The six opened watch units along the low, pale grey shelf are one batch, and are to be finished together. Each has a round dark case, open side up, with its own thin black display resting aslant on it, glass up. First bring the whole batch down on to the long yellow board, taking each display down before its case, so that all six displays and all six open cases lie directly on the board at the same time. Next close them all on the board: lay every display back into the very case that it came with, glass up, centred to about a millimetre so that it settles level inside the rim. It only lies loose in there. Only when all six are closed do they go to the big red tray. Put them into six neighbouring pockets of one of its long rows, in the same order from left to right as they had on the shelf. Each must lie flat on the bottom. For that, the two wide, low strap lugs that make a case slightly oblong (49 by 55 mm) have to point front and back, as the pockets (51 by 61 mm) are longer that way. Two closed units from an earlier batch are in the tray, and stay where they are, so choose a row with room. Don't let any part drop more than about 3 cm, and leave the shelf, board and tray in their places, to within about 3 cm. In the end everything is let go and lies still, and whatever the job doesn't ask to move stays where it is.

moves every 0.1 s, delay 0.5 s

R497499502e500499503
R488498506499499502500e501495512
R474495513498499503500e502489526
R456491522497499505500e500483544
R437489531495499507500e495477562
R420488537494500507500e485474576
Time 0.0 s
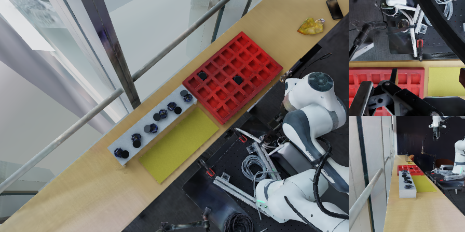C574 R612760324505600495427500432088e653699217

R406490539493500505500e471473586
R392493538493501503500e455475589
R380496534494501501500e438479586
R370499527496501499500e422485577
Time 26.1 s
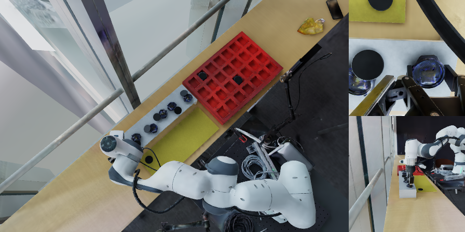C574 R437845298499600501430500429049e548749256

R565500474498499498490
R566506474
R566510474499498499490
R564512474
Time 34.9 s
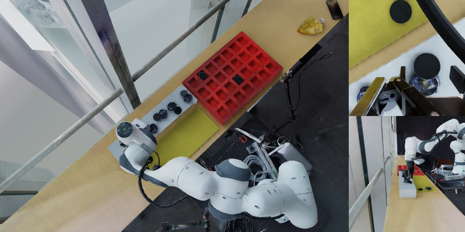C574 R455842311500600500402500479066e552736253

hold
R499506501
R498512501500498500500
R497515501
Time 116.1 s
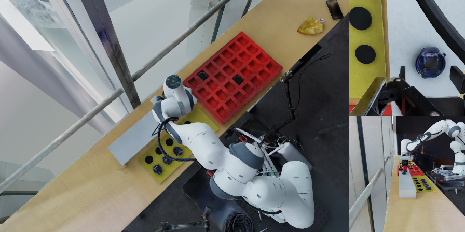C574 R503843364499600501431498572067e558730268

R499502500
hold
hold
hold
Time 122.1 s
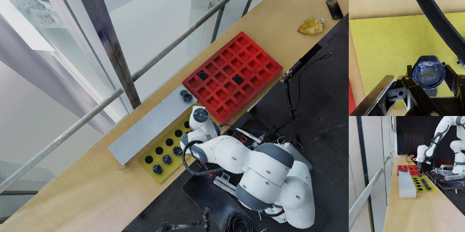C574 R535858331502600501425502434049e574708263

R507510498
R507510498
R506507499
R505505499
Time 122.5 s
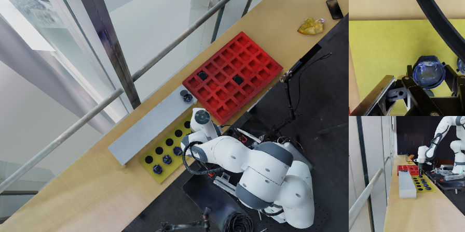C574 R535860330501600501426501432049e574708264

R504502500
R503501500
R503501500
R503501500
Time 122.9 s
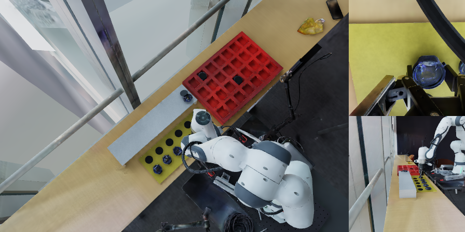C574 R536863329501600500426501432049e573709265

R503501500
R503500500
R503500499
R502500499
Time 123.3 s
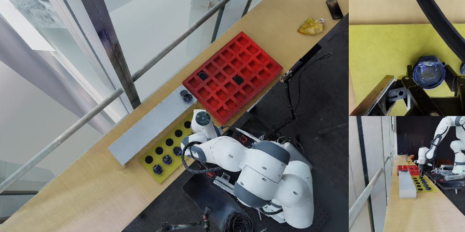C574 R536863329501600501426501432049e573710265

hold
hold
hold
R500499499500500500518
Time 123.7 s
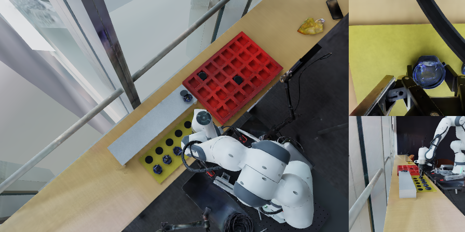C574 R537863330500600500426500432049e573710265

R500499499500500500518
R500499499500500500518
R500499499500500500511
R498487502
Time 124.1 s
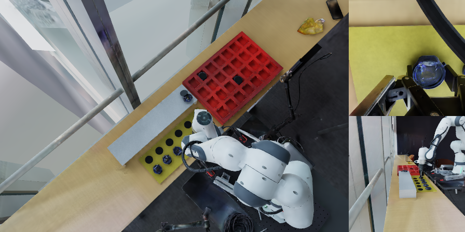C574 R537863329501600500426501432049e573710266

R497475506
R495465514
R492458520499502500500
R489452529498505500500
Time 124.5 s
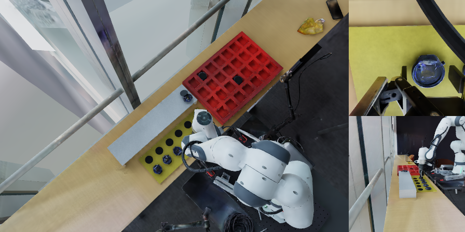C574 R537863329501600500426501432067e573709265

R486449538497506500500
R485454541498507499500
R485460542498506498500
R487469539498506497500
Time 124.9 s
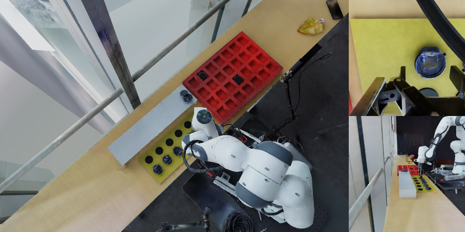C574 R536857333500600502427501431066e575708265

R487477541499506497500
R488484545499506496500
R489489547500505495500
R488496550500505494500
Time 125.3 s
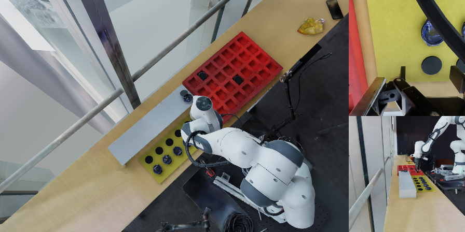C574 R531844345497600501424499434066e579705266

R486500551500505494500
R484504550499506495500
R483507548499506495500
R483510543499505496500
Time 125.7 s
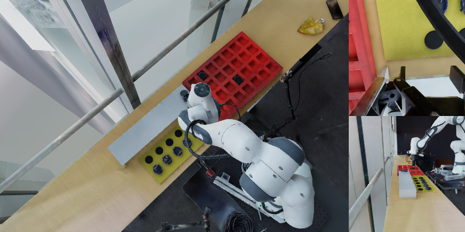C574 R527837356495600500422496437066e578706269

R484510537499505496500
R485510531499504497500
R487509525498504497500
R490507518498504497500
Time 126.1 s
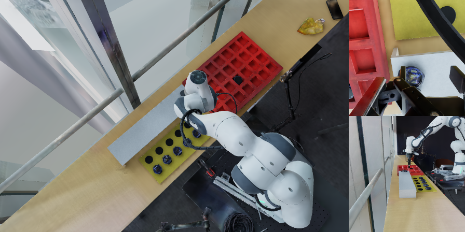C574 R524835369497600501420498440066e574712275

R492509513498504498500
R493510509499503498500
R494512507498503498500
R495512506498503498500
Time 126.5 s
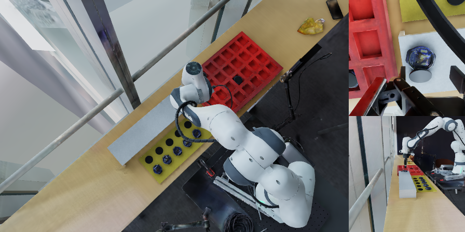C574 R521837379498600501419499441066e570719280

R495512506498503498500
R496512506498503498500
R496509505499502498500
R496507504499502498500
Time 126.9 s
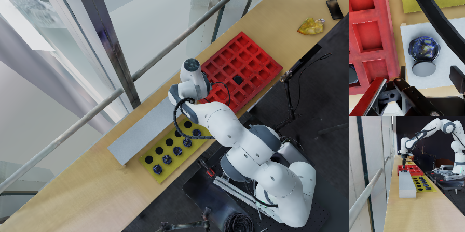C574 R520838382498600501419499442066e569723283

R496505502499502498500
R496503502498502498500
R497503501498502498500
R498503501498502498500
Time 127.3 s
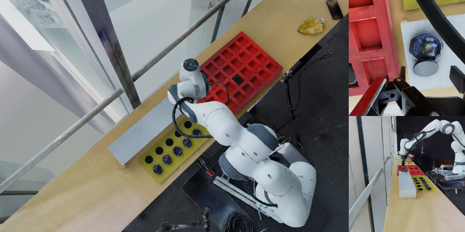C574 R519841384498600501419499442066e568725284

R498503501499502498500
R499503501
hold
hold
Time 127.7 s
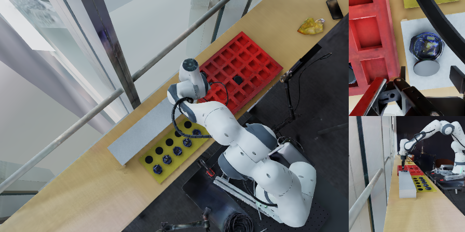C574 R519841384499600501419499442066e567726285

hold
R502498500
R502498500
R502498499
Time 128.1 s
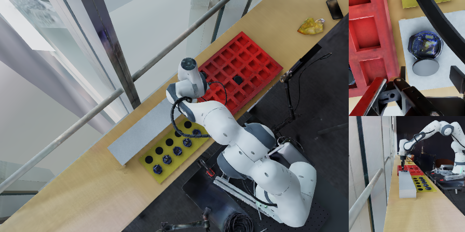C574 R518843384500600500418500443066e567727286

R502498499
R502498499
R501498499
R501498499
R501498499
R499504500
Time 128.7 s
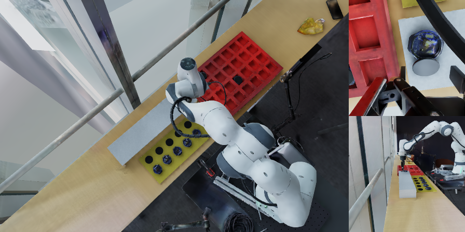C574 R518843384500600500418500443066e566728286

R497510502500498500500
R497514502
R497517503
R498516504
R498515505
R497512506
R496509506
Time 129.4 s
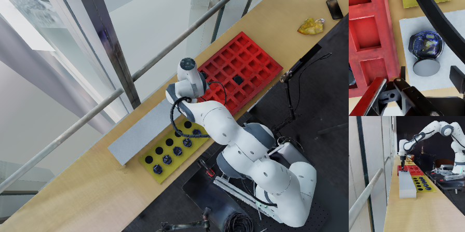C574 R518843384501600500418500443066e566728286

R496508506
R496507506
R496507506
R496507506
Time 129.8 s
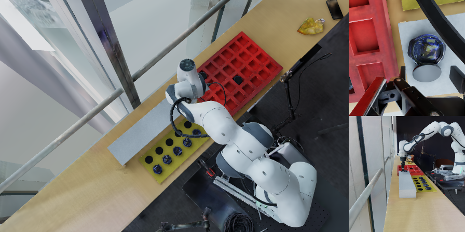C574 R519846383502600499418501443066e566729287

R497505504501499502460
R498503503500499502460
R498501501500499501460
R499499500499500501460
R499498499500500501460
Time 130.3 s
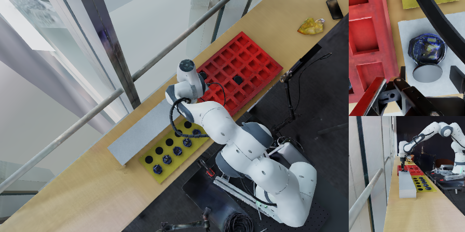C574 R518847384502600500418501443066e565730287

R499499498499500501460
R500499498500500500460
R501499499500500500460
hold
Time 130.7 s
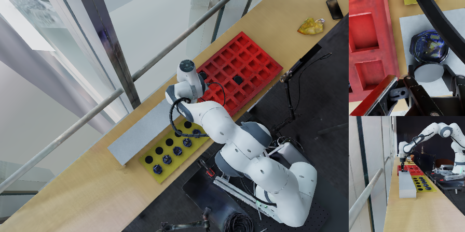C574 R518848385501600500419501442044e565731288

hold
hold
hold
R501486498
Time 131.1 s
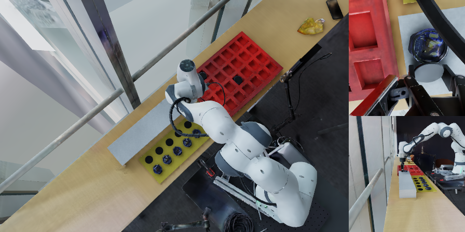C574 R517848385500600500419500442044e566730287

R502474497
R508466488
R516462477
R526470462
R534479452498500498490
R537486448
R539492448
R539495447
R538496448
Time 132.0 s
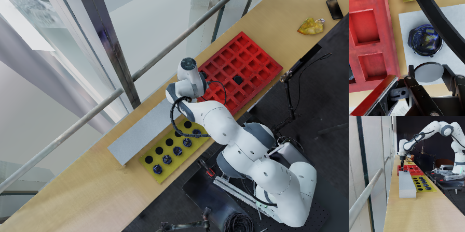C574 R518840384498600501418500442044e567725284

R537500450
R536504451
R530516461
R524526470
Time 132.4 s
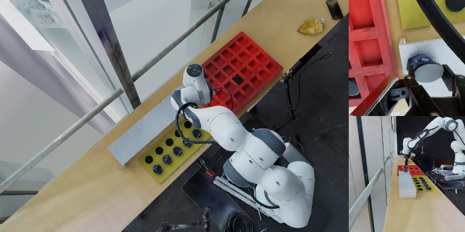C574 R526838372499600500418500443044e572716277

R515534481
R508536489
R504535496
R503532502
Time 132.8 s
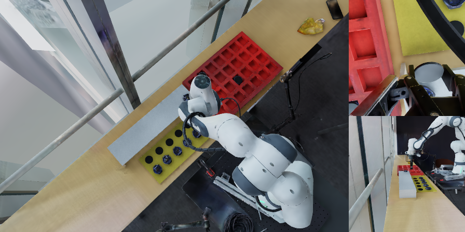C574 R535841360500600500418500443044e576709272

R502527504
R500522505
R498518506
R497514506
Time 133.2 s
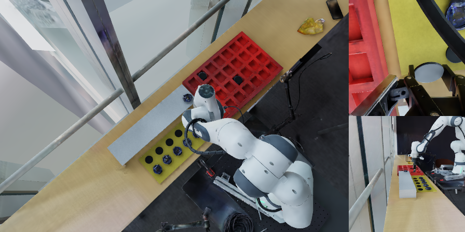C574 R538850354500600499418499442044e575710272

R497513506
R498512506
R498513505
R498512505
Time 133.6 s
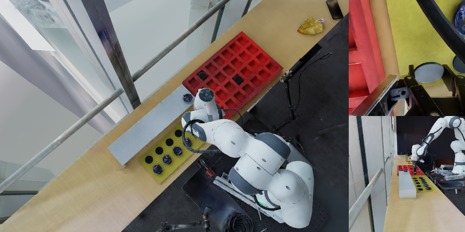C574 R539858353500600499418500442044e572713274

R498510505
R498507505
R498504505
R498503505
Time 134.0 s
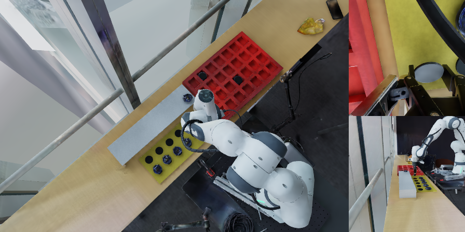C574 R539860354500600499418500442044e571715275

R498502505
R498502504
R499502503
R499502502
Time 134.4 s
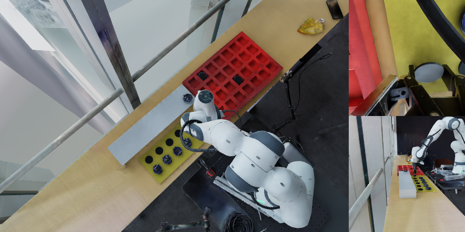C574 R539862354500600499418500442044e570716275

hold
hold
hold
hold
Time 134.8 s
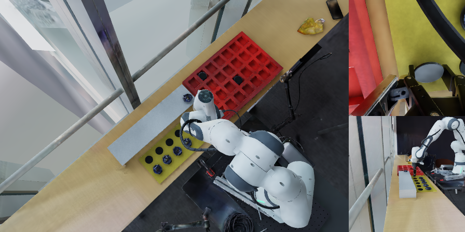C574 R539863355500600500418500442044e570717276

R500499499500500500523
R500499499500500500523
R500499499500500500523
R500499499500500500516
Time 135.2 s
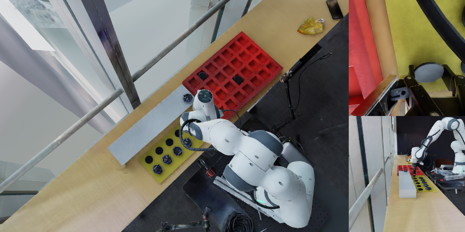C574 R538863355500600500419500442044e569717276

R501499499500500500507
hold
hold
hold
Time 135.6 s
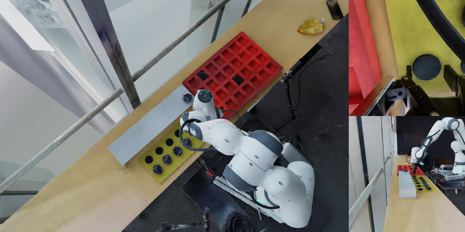C574 R538863355500600500419500442059e569717276

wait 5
R501498499
R501493499
R501487499
R501477499500493500500
R501469498499487499500
R502464496499480499500
R503462494498476499500
R505463493498473499500
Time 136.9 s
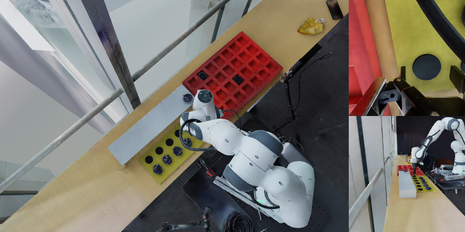C574 R538863355500600500418500442066e570717276

R506464492497472499500
R506465493498472498500
R505465494498472498500
R502468499498471498500
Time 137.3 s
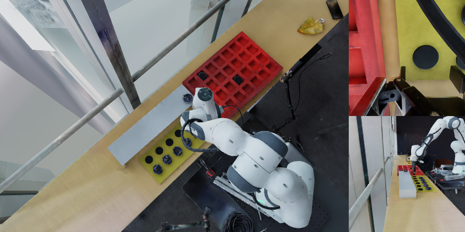C574 R537855357499600502429501430066e573713275

R499471504498471499500
R495477511498471498500
R492482518498472498500
R488487523498472498500
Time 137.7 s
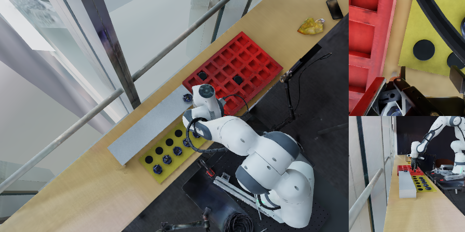C574 R537846357499600502451501413066e579707273

R486492525498472498500
R485498528499471497500
R485503530500471496500
R485507531500471496500
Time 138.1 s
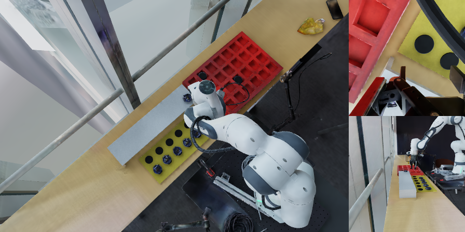C574 R535839359498600502478501402066e583705274

R484510531500471496500
R485512529499472496500
R487514527499475496500
R489514523499480496500
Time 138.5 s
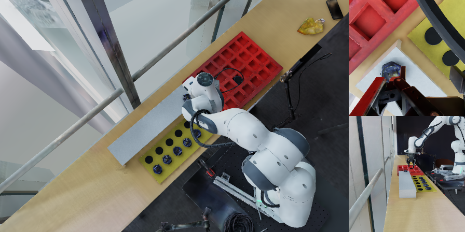C574 R530835365497600501507501400066e583706277

R493515517499487496500
R496516512499492496500
R498516509499496496500
R498515507499497497500
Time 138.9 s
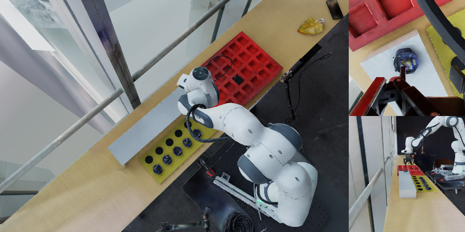C574 R526836372497600501534502406066e580710282

R499514507499498497500
R499514507
R499513507
R499511507
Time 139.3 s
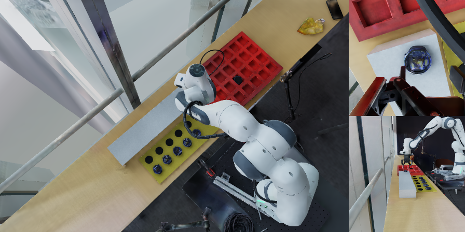C574 R524840375498600501543502410066e578714285

R498508506
R498506506
R498505505
R499505505
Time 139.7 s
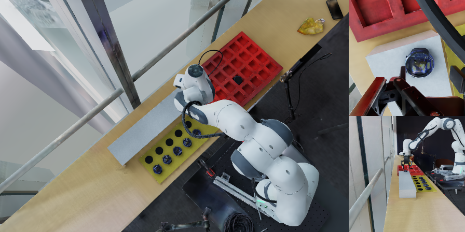C574 R524842376499600501544501410066e577716286

R499505504
R500505504
R501504502
R501502501
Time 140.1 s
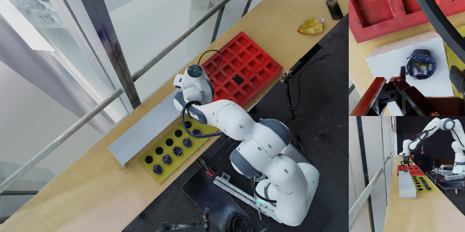C574 R524843376499600501545501411066e576717287

hold
hold
R500498499
R500498499
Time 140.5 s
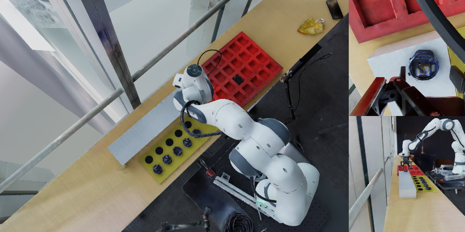C574 R523844377499600500545501411066e576718288

hold
hold
hold
hold
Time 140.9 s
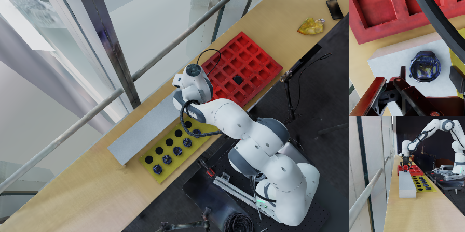C574 R523845377500600500545500411066e575719288

hold
R500503501500502500500
R499507504500504500500
R499509504500504500500
R499512504
R498511504
R497510503
R496508504
R496507504
R496505504
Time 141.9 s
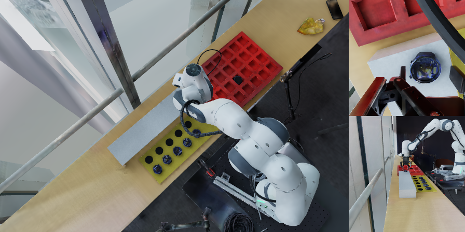C574 R524845378501600500543499410066e575719289

R496505504
R496505504
R496505503
R496504503501501501460
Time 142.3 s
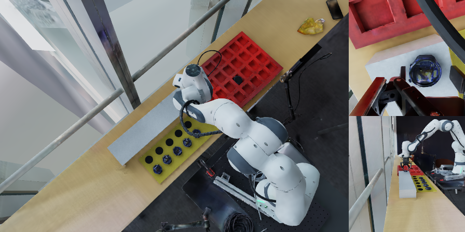C574 R524847377501600499543499410066e574720289

R496503503501501501460
R497502502501500501460
R498501501500500501460
R499500500500500501460
R499500500500500501460
